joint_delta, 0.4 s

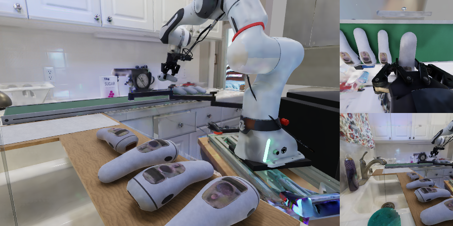R joints -78 36 0 -77 9 126 -19, 182 -767 165, 17 -21 -96, 89 45 6, 57. Camera 400 591 237, -16 -96 -22, -99 17 0

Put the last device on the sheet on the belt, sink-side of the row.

R499542505469506574488460
